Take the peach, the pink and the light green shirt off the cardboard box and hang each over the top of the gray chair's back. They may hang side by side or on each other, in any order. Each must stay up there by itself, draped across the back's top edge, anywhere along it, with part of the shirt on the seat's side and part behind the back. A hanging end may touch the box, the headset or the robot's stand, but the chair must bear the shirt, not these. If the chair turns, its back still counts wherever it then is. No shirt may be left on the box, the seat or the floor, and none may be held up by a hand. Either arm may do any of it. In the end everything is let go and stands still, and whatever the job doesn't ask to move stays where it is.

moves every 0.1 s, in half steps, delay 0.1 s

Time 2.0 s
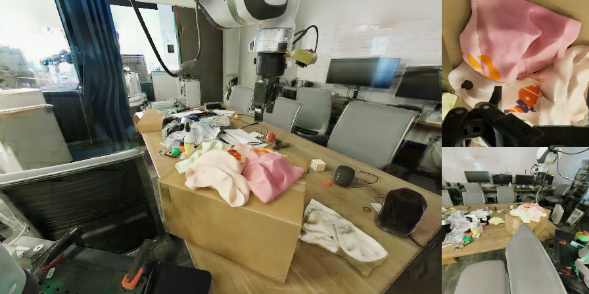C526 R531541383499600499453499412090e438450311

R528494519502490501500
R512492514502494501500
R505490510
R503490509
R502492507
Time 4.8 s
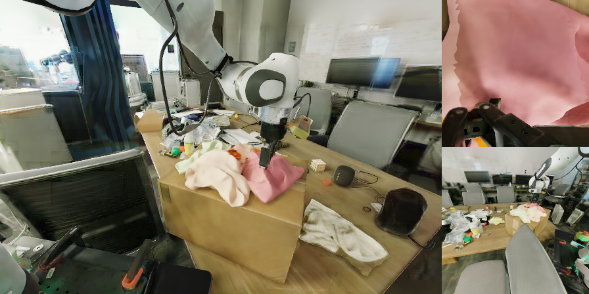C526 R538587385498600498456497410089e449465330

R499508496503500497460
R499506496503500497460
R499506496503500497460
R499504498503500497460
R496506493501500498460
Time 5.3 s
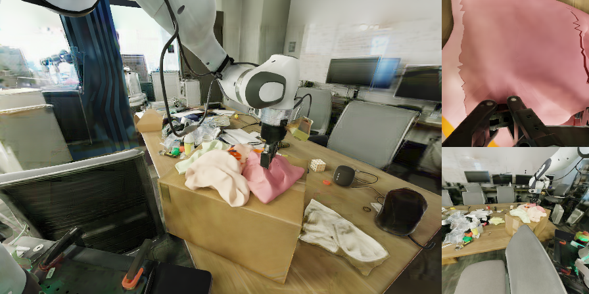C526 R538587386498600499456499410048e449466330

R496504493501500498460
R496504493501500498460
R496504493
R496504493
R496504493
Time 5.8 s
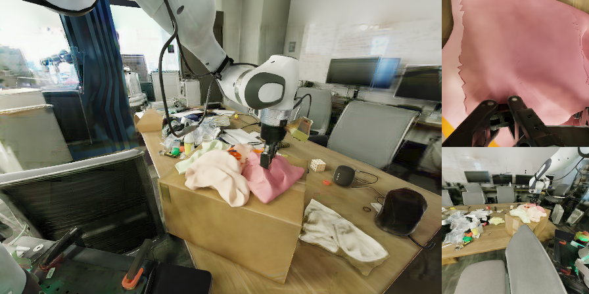C526 R538587386499600500455499410047e449465330

R496504493
R496504493
R496504493
R496502493
R496504493
R496504493
R496504493
R496502493
R496502493
R496478493
R496452493
R497402495
R497354495
R493318494
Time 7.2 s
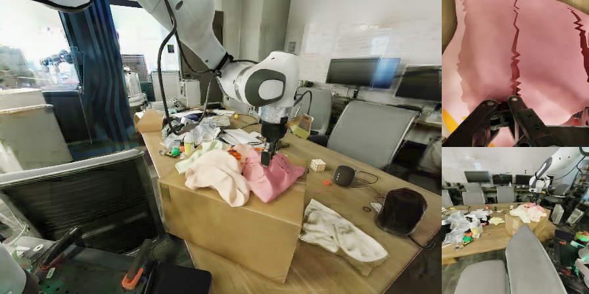C526 R539583386500600501456500410047e448464328

R489298495
R468302495494510500490
R451312496492516500490
R417338498489526497490
R389360500487532496490
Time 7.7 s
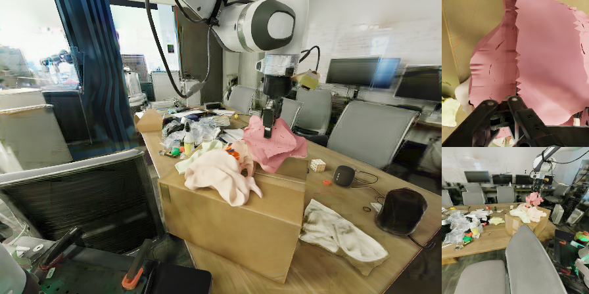C526 R536551387500600502454501411047e443454317

R363392499485540495490
R343420495485546493490
R332446489487550494490
R327462486488552492490
R325468483488552490490
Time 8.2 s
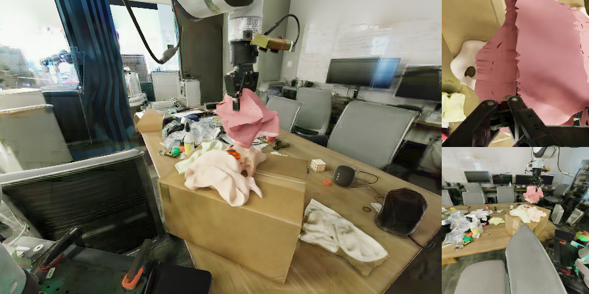C526 R511534392502600494434497425047e433446305

R328470482489552488490
R330470482489552488490
R334470482488554486490
R341470481488554484490
R344472483489556482490
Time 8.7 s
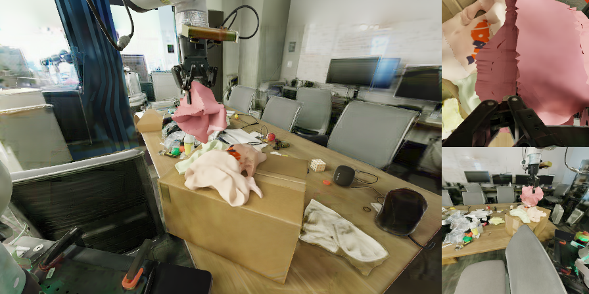C526 R477530394503599487415496448047e427443294

R348476484487556480490
R353478483488558478490
R357480484487560475490
R360482487487560473490
R364484488488562471490
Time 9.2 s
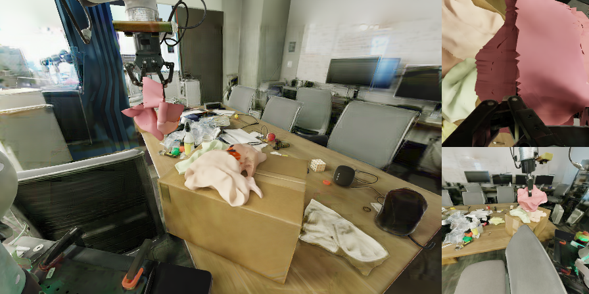C526 R445528395506598479402502479047e423442291

R364484495486564469490
R368488500486564469490
R371492507486564469490
R374500510486564469490
R378502511487564467490
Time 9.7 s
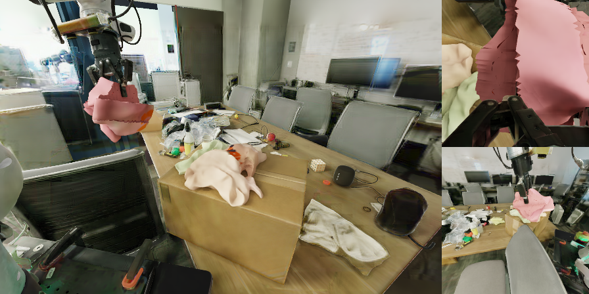C526 R417528393513595470402518514047e418443296

R380506512486564464490
R382506511486564464490
R384506511488562463490
R383506513489562461490
R384508511489560459490
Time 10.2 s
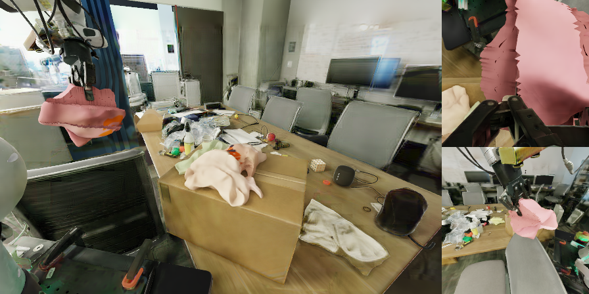C526 R392531393517590459418536545047e411447309

R381510508488560457490
R382518498488556455490
R380528489487554454490
R397538475488544457490
R413542463489538461490
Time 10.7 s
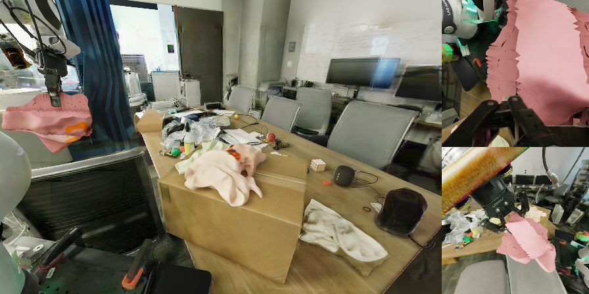C526 R369537391522583448446554564047e402454322

R435538460489528467490
R451530460492524472490
R468516467492518479490
R478508475495514482490
R490498484496512486490
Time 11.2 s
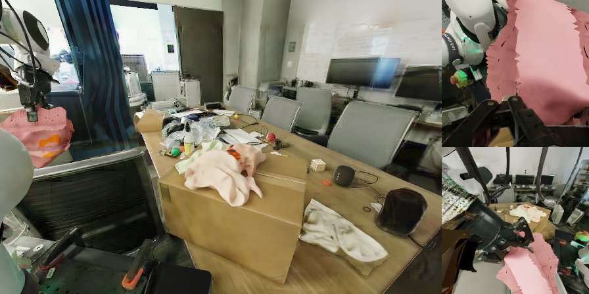C526 R357546384525577441463564567047e396460328

R497490491498510487490
R502488494497508489490
R504486495497506489490
R503486497497506491490
R503486497498506491490
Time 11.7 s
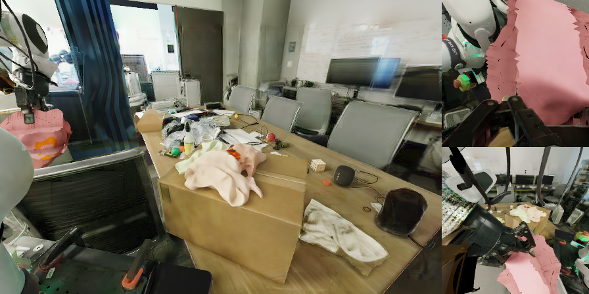C526 R356547383525576440466565567047e395461328

R500490500498504491490
R500494500500502494490
hold
hold
hold
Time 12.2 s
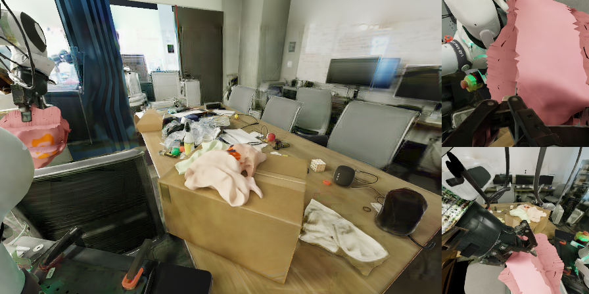C526 R356546382527574439469567568047e394461329

hold
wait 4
R505500485
R509502471
R518504447
R524506426
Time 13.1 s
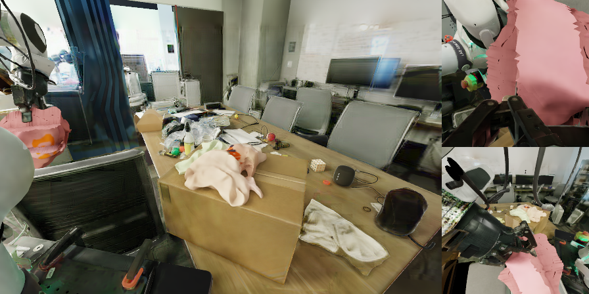C526 R356546382528574438470568567047e394461328

R529504411
R529502402505502504490
R530502398507504504490
R533502397507504504490
R533504397509504505490
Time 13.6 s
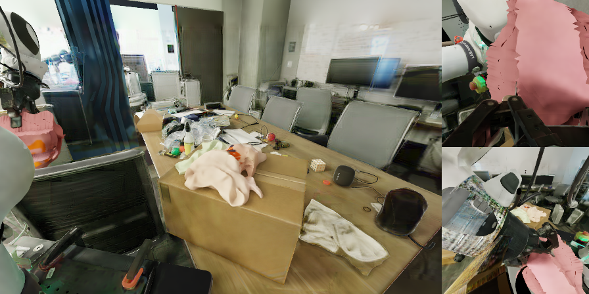C526 R360546369529572437470570565047e397455320

R531508397509504505490
R524516401518504510490
R519522403528504512490
R510530411539506516490
R504536416546506520490
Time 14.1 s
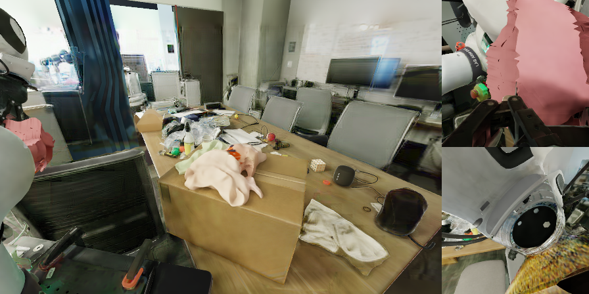C526 R363547356526576441469565570047e404447306

R495540427552506522490
R489546438556506523490
R481550452558506524490
R475552465558508524490
R472550483552508520490
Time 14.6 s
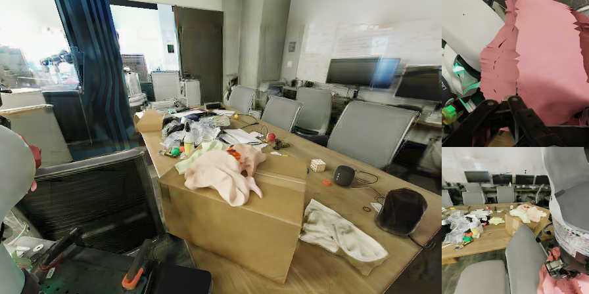C526 R358554348514592465464538585047e413442286

R470546497547508518490
R469542512539506516490
R471538521535506515490
R475534526530504511490
R481530528527504508490
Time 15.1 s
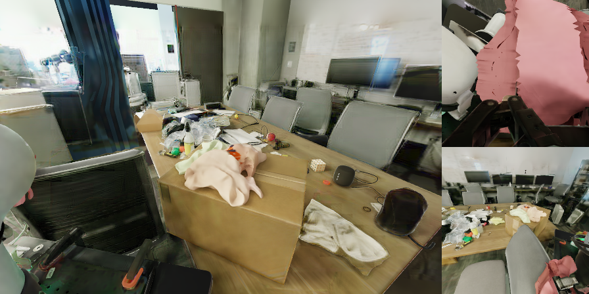C526 R350561350504599488465512593047e417442277

R489530524521502506490
R495532524518500503490
R503528518515500500490
R507522512511500499490
R510516507509500498490
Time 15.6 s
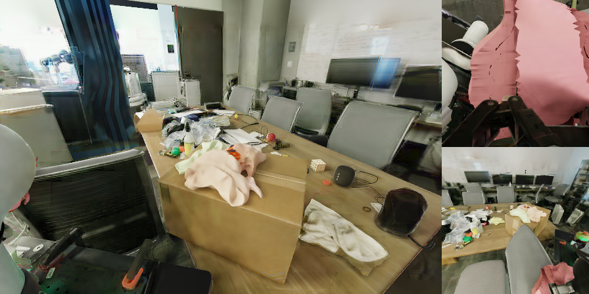C526 R346565353499600496466503594047e416442277

R510512507509500498490
R510510507509500498490
R511510505509500498490
R511508503507498498490
R510504501
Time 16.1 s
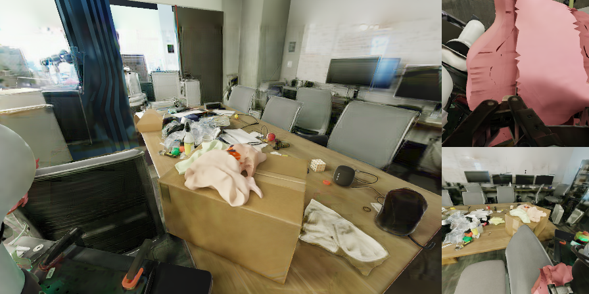C526 R346566354499600498466501594047e415442278

R510500503
R510500503
R510500503
R508500502
R508500500
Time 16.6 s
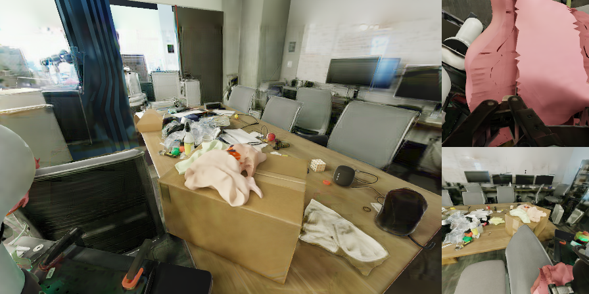C526 R347566354500600500466500594047e415442277

R504500499
hold
hold
hold
hold
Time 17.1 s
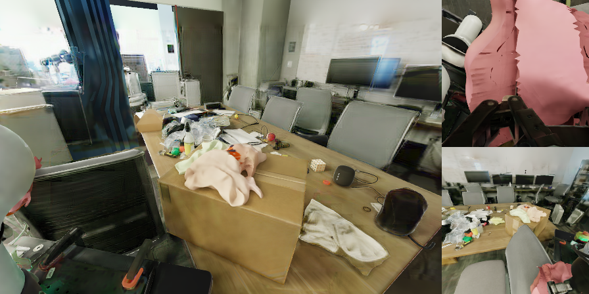C526 R347566354500600501466499594047e415442277

R499500498498500501525
R499500498498500501525
R499500498498500501525
R496498499499500502518
R494496500499500502508
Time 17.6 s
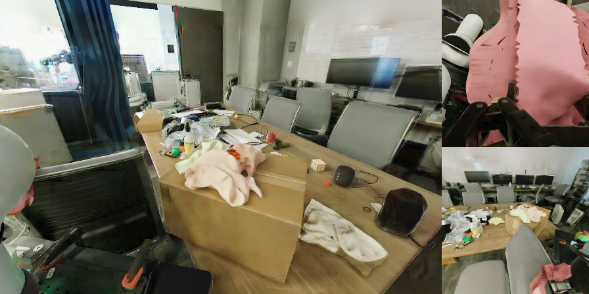C526 R348567354500600500466500594068e415442277

R494496500
R494496500
R494496500
R494496500
R494496500
R492498498
R494498498
R494498498
R494500498
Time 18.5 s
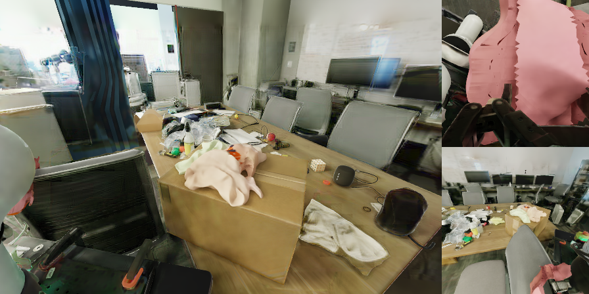C526 R348566354500600500466500594072e416442276

R496500499
hold
hold
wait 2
R500478500500500500518
R500452500500500500518
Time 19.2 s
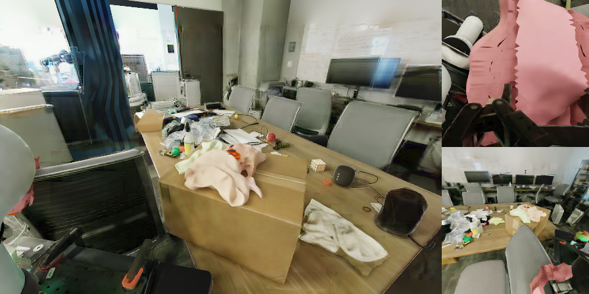C526 R347566354499600500466499594073e416442276

R502406499498500499516
R505368497499500498506
R511346512501494498500
R515340527501490498500
R526374566501478498500
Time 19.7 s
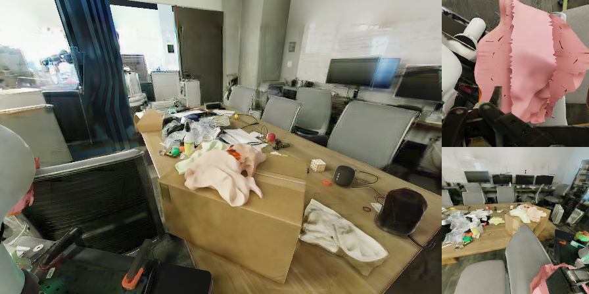C526 R346548356499600500465499594090e419442271

R535410605499468498500
R544456638497460495500
R546488660498456491500
R549508669497452491500
R551514670497450489500
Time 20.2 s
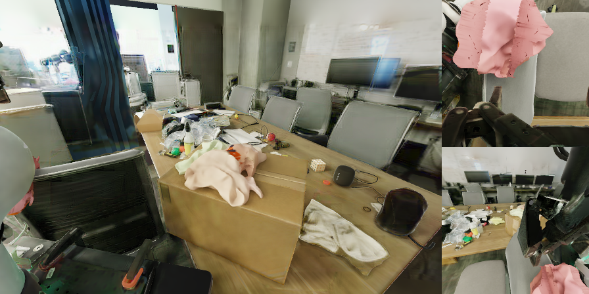C526 R352531374495600502445496583090e420442274

R566514662497446489500
R583512654499444489500
R604510633498442491500
R621508618498442491500
R637508600498442491500
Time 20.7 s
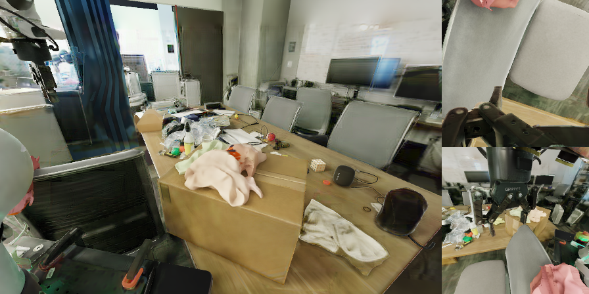C526 R365532401496600501420496560090e415442291

R646508583498442491500
R653508569498444491500
R656510557498444491500
R658512545498446491500
R660512537498446491500
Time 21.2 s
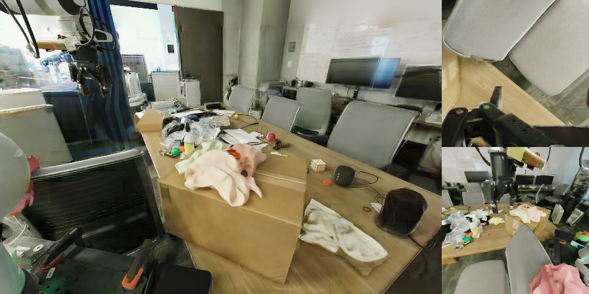C526 R392533415496600501404495527090e416443297

R661514527498446491500
R662514524498446491500
R663516513498444491500
R663518507498444491500
R664520497498444491500
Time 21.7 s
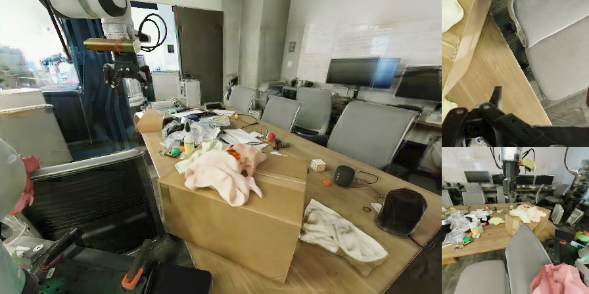C526 R422534418496600501400497493090e420443299

R662522490498444493500
R661524479500444494500
R659524470500446494500
R652526458500446494500
R648528446502446494500
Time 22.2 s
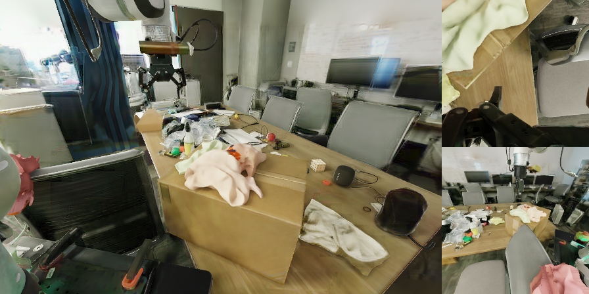C526 R452535414497600500409497459090e424444299

R643532434502446494500
R638532424502448494500
R634530415502448494500
R629528409502448494500
R623524411502450494500
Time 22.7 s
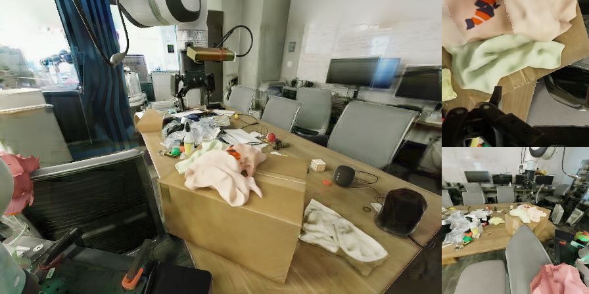C526 R479540402497600499427498432090e428444297

R616522414502452494500
R600518425502460494500
R586516436502464494500
R562514452502472494500
R548514466502478494500
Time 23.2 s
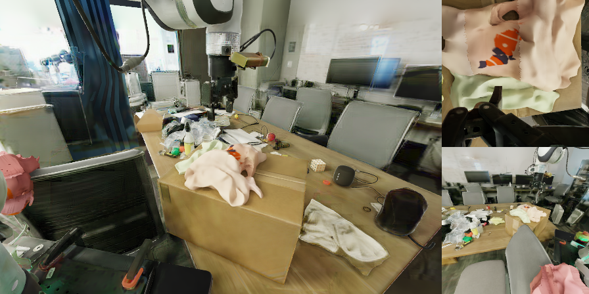C526 R499542387497600499447498415090e431444295

R529512479501486496500
R516512490501492496500
R510510495
R507510498
R507510498
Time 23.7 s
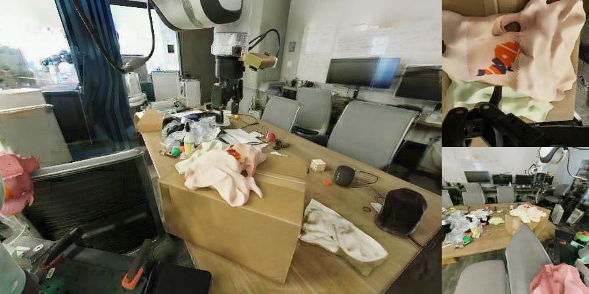C526 R503543384498600500454499411090e432444294

R507510498
R506510495
R506508495
R503504497
hold
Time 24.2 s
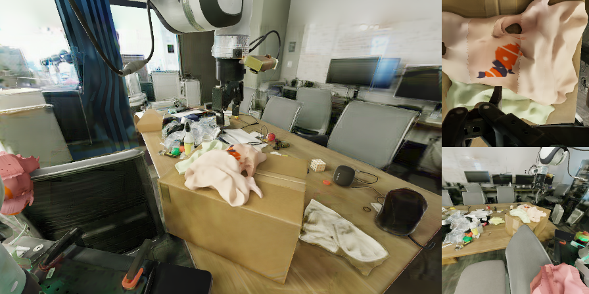C526 R504544384498600501454500411090e432444294

hold
hold
hold
hold
hold
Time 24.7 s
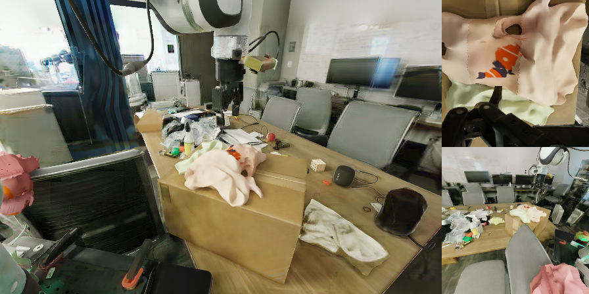C526 R504544384499600500455500411090e432444294

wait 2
R498522499
R498546499
R496586499498504499500
R496616499
R498636501
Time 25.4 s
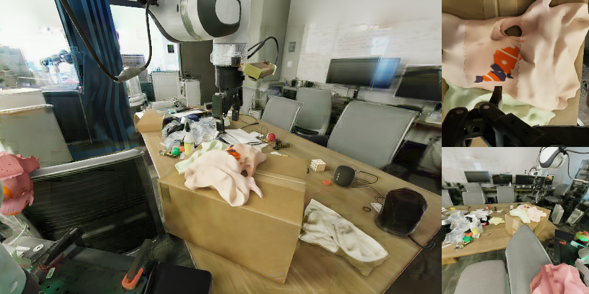C526 R504550383500600500455500411090e432444296

R496644505498506499500
R498644506
R500640506
R503616505
R505592506
